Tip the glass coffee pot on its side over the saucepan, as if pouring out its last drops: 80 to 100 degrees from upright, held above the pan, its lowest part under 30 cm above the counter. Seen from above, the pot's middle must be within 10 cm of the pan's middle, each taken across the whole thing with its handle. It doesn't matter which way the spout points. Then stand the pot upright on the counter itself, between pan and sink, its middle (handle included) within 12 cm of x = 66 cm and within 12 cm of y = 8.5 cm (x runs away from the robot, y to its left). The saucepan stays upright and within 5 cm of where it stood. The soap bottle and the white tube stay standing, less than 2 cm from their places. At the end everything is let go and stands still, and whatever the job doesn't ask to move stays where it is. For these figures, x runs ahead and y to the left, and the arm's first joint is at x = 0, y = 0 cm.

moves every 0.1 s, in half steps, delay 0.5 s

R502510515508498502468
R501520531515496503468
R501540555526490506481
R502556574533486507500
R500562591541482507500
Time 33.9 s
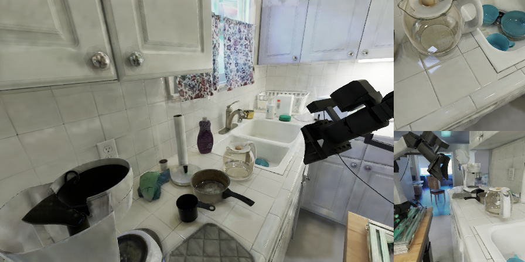C521 R586573365471570565592501540073

R495552601549480509500
R490538606557478512500
R489530604561478512500
R489524604563476511500
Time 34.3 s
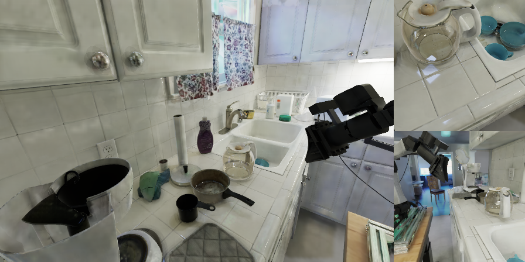C521 R587576368469564570591500541041

R489526604561476512500
R488540610559478511500
R486554606555478508500
R466554604544482505500
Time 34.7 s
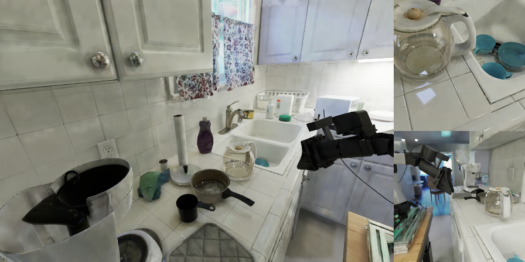C521 R589589381462550578589497546042

R449544602537484505500
R445526583529490502500
R447508569522492502500
R459490541516494500500
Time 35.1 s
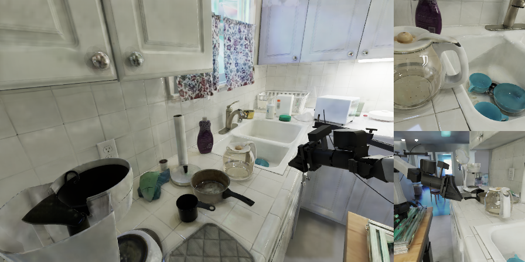C521 R589595397453525585586490550042

R476492523511498499500
R491510509
R496526505
R495532503
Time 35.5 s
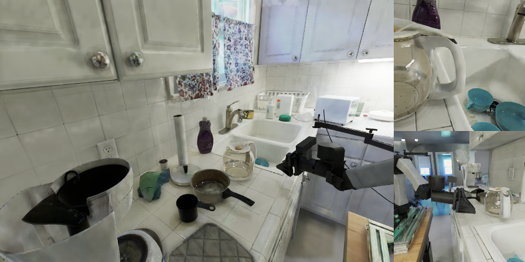C521 R584606412448513585583485553042

R495532503
R495530503
R499524503
R501514502
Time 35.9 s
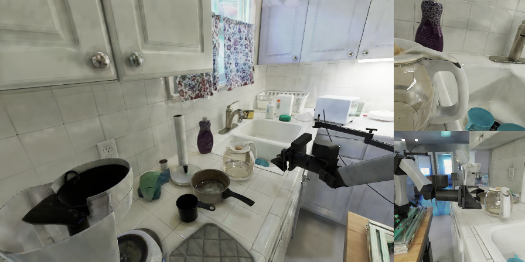C521 R580601415446505584582482554042

R503506501
hold
hold
hold
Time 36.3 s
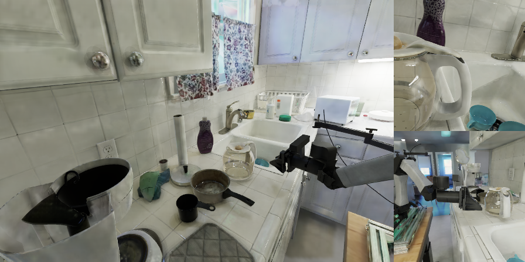C521 R579603415446507584582482555042

hold
R488504520
R475504541
R462500563
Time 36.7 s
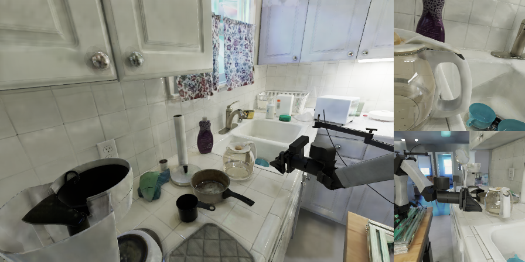C521 R579604416446508584582482554042

R456496573
R468498557
R473508547495502498500
R478518539490502499500
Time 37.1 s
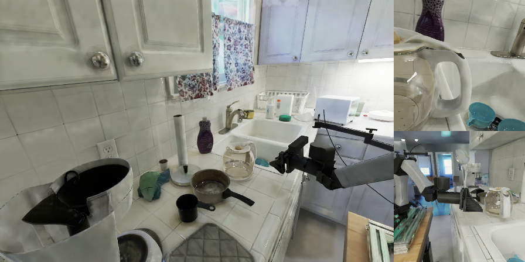C521 R579605417447508584582482554042

R478520542490502499500
R477520540490500499500
R487520526489500497500
R488520523487500498500
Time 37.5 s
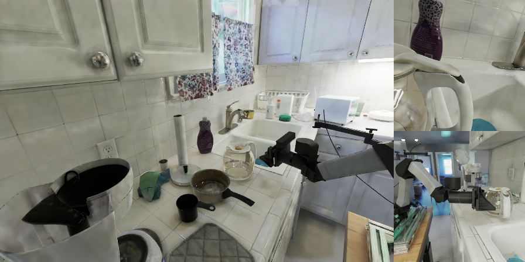C521 R571603428446504584582480554042

R488518520487500498500
R487518521490500499500
R489522513490500499500
R492520511490500499495
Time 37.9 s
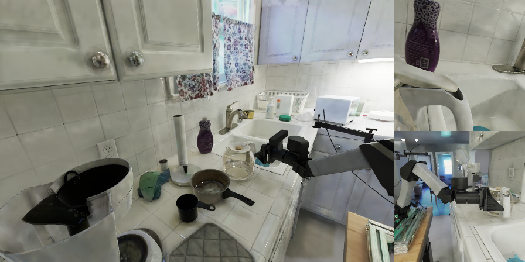C521 R567603435446503584582480553042

R495516512490502499495
R497510515490502499500
R497506515490500499500
R496508514490500499500
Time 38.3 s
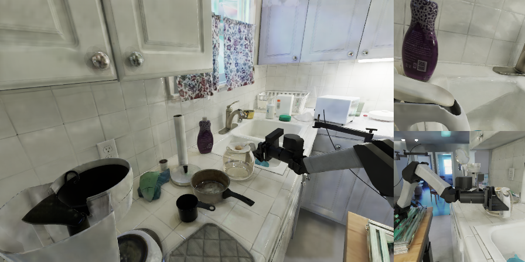C521 R565602439446503584582480554042

R498514508490500499500
R499522503487500498500
R500524500487500498500
R500522500487500498500
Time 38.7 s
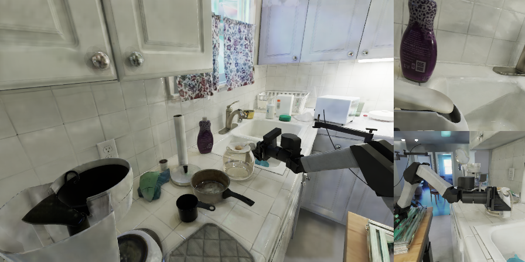C521 R564602441446504584582480553036

R500520500490500499500
R500518500490500499500
R500516500493500499500
R500514500493500499500
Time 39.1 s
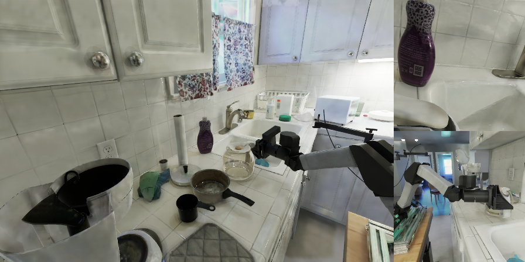C521 R564601442446504584582480553036

R500506500
hold
R500496500
R500496500
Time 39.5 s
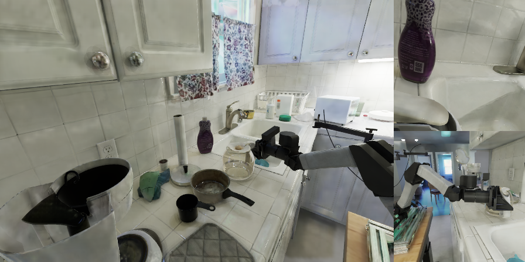C521 R564602442446506584582481554036

R500496500
R500496500
hold
hold
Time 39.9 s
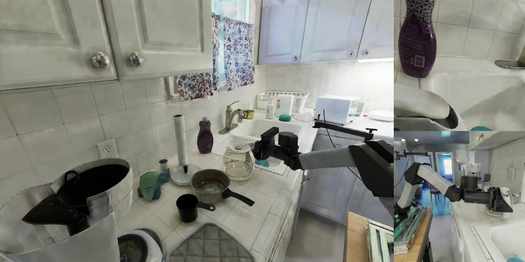C521 R564604442446509584582481554036

R500496500
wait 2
R502496499503500501464
R500496500503500501464
R500496500503500501478
R500492500503500501483
R500492500503500501483
R500492500503500501483
R500468500
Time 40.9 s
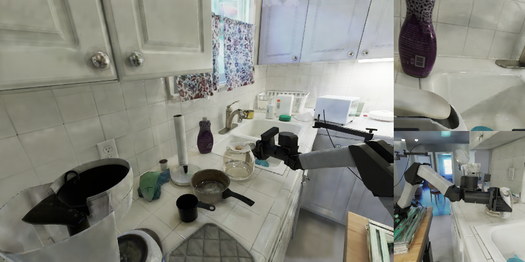C521 R564604442447509584582482554020

R500444500
R500412500
R500382500
R501350497508500502490
R501352497515500506490
R502332495517500506490
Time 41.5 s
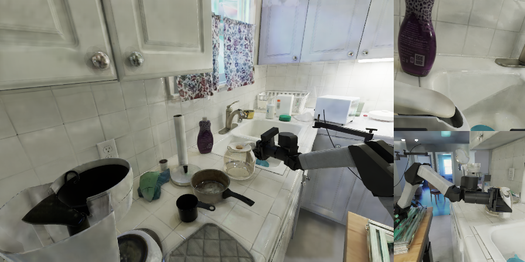C521 R564605442447510584582482554017

R502350492517500506490
R504340491520500507490
R503350489523500508490
R503342489523500508490
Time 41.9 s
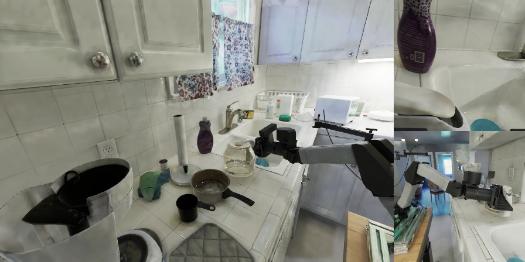C521 R564602443447517583582484555017

R505350488523500508490
R503354489525500509490
R502366487525500509490
R504376486523500508490
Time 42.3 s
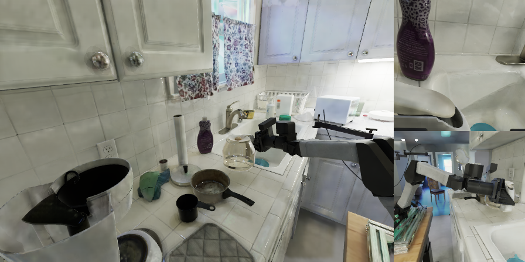C521 R563596444447519583582484556017

R504374486523500508490
R505372488525500509490
R503374489525500509490
R503386489523500508490
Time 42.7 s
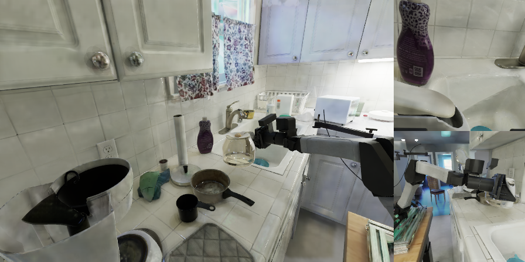C521 R563593444447519583582484556017

R502414492517500506490
R501458497511500503490
R499504503
R498534508
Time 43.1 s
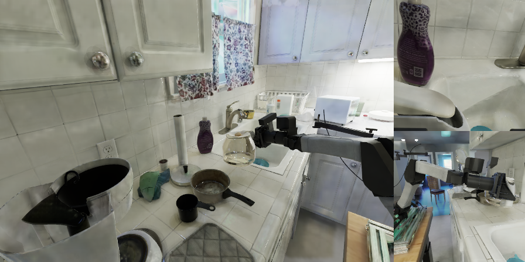C521 R563590444447518583582484556017

R498544508493500499490
R498542508493500499490
R498542508493500499490
R498542508493500499490
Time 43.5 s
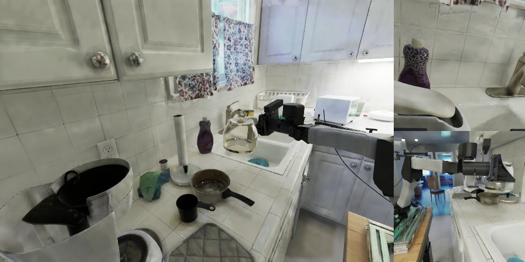C521 R564572442447506584582481553017

R498540508493500499490
R498536508493500499490
R498528505
R499514503
hold
R501494497
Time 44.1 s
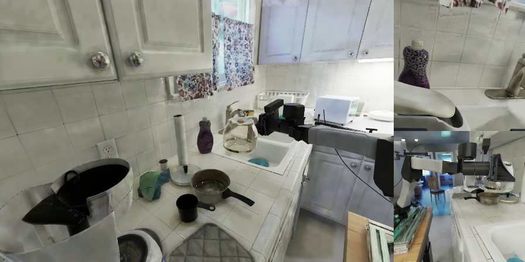C521 R564573442447506584582480553017

R501492497
R501492497
R501494497
R502494499
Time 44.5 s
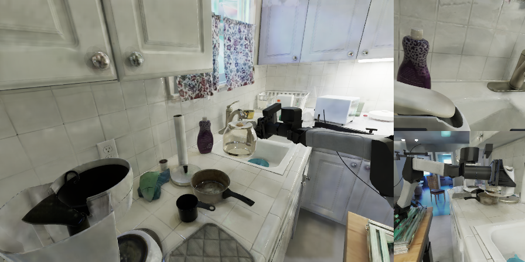C521 R564578443447509584582481554017

R502494499
R499494498
R499494498
R499494498
R490480485507498492490
R478468473513498486490
R460446453520498475490
R446424436529498466490
R441396423538496461490
R448378419541498459490
R463378425543500458490
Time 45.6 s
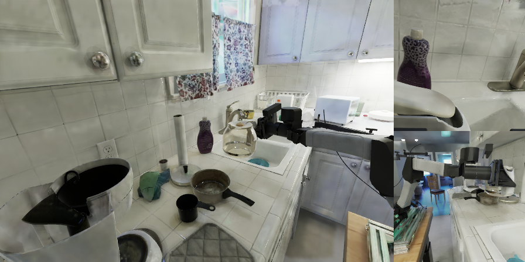C521 R563578443447509584582481554017

R474392432541504454490
R478412439539506451490
R477426442536508450490
R473430439536506450490
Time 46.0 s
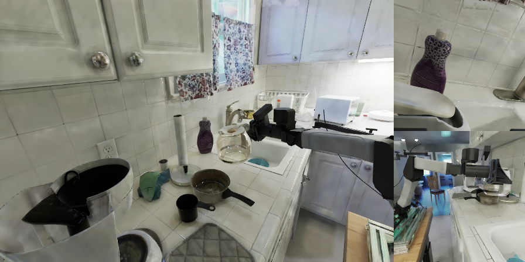C521 R553574436444509582576465555017

R472422438539506451490
R476410436542504452490
R477400435544504452490
R480396436547504453490
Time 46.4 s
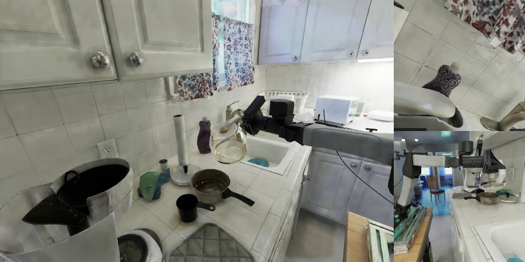C521 R543561426442503582566442548017

R480394436548506455490
R480392436549506457490
R480392436549504457490
R481394437549504457490
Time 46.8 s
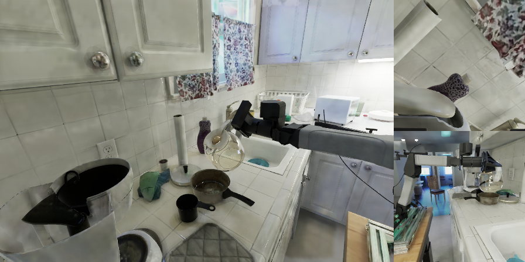C521 R534559419441505581549423541017

R484396438551504456490
R485402440551504456490
R487408443548504459490
R497412454542506468490
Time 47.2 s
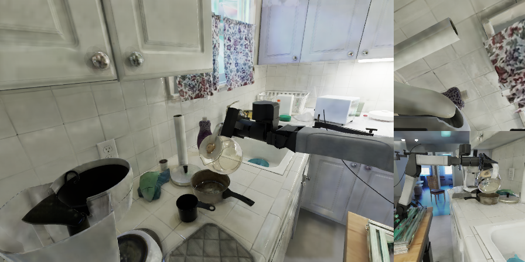C521 R525555411440505580531409528017

R503416460538506474490
R507420467536506478490
R508422468534506479490
R506426469533504482490
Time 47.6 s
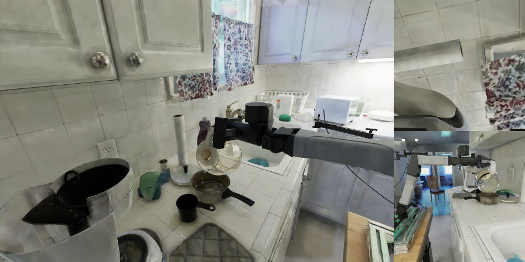C521 R517551403438504578511401513017

R506428469531504485490
R505430472529502486490
R505430472527504487490
R505432472527504487490
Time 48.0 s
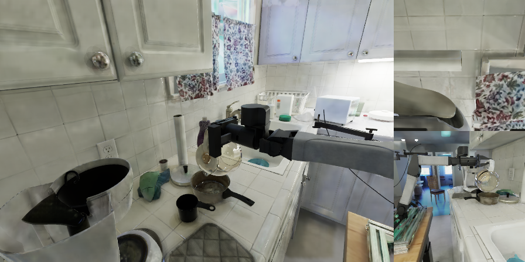C521 R514549399438504578498400503017

R506432474526504490490
R509434479524502494490
R514436483522504495490
R515436485521504497490
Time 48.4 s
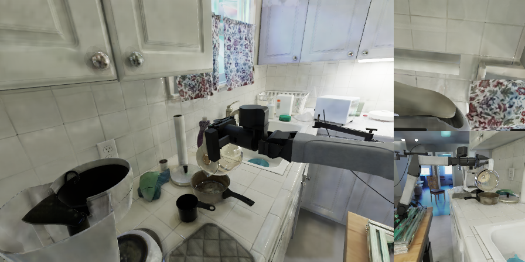C521 R512548397437504578490401497017

R515436485520504498490
R515438485518504499490
R515440485516502500490
R513444486514502501490
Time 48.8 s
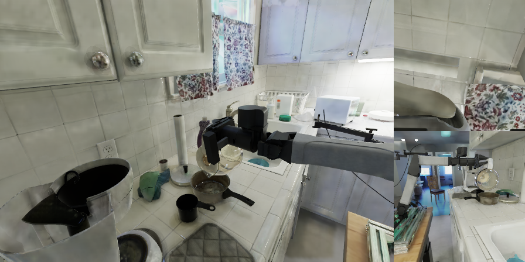C521 R510547395437504577486401493017

R514450488512500505490
R511462491509500504490
R505480497
hold
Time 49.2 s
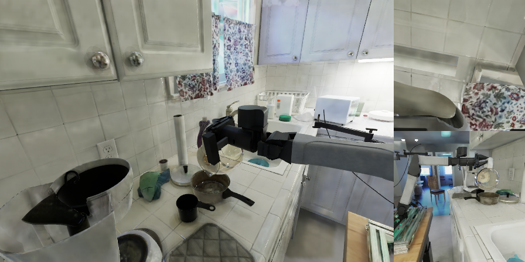C521 R510546395438503578484402491017

R494520506
R492528507495500496490
R492528507495500496490
R492528507495500496490
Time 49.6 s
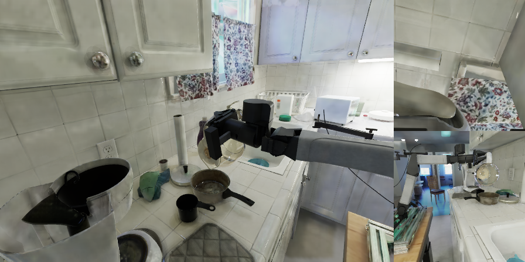C521 R512538393438496578486402484017

R492528507495500496490
R492526507495500496490
R492526507495500496490
R494526506495500496490
R502526512490500503490
R512526521485502510490
R527526533478504522490
R538526540471506530490
R552526553468508536490
R561526556465510540490
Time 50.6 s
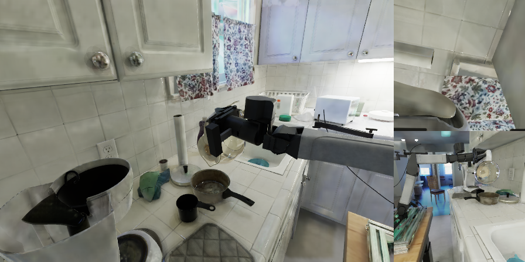C521 R513536393438494578487402482017

R560528554464508543490
R557530549463506544490
R555532545464504545490
R557534544464504545490
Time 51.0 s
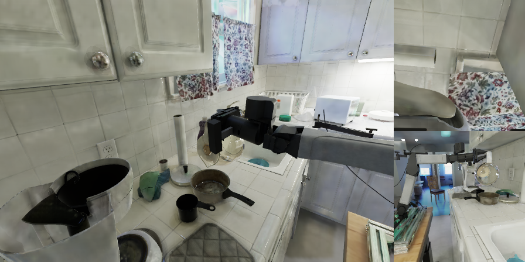C521 R515538396440494580497400491017

R557538544464504545490
R556544542462502546490
R553550542462500546490
R552554540460500547490
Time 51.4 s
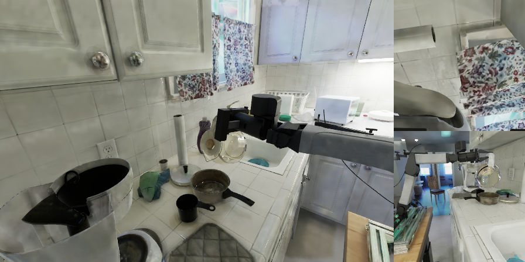C521 R525541404447495585517402505017

R551556538461500549490
R549556539462500551490
R547562540462500551490
R547564540462500551490
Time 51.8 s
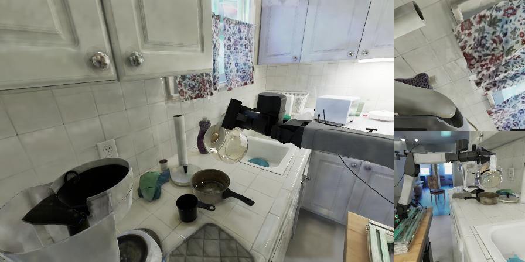C521 R535545413454497589538409517017

R547570543462500551490
R543580545459500550490
R522572531467498539490
R518582533466498537490
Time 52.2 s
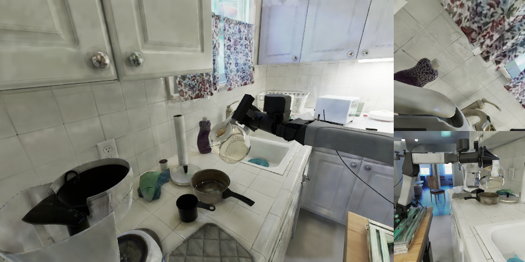C521 R545552420458501591557422527017

R519592538464496538490
R513586532467496535490
R524594539467498535490
R531594544466500537490
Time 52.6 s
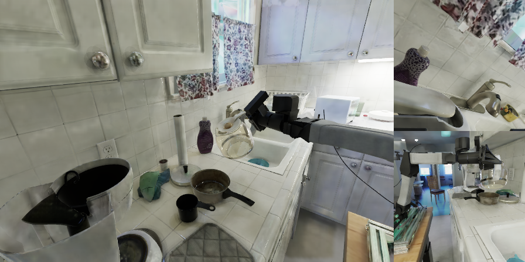C521 R556557427462503593574440532017

R527588540468498536490
R520600532472498532490
R509606525478496526490
R496586514483494523490
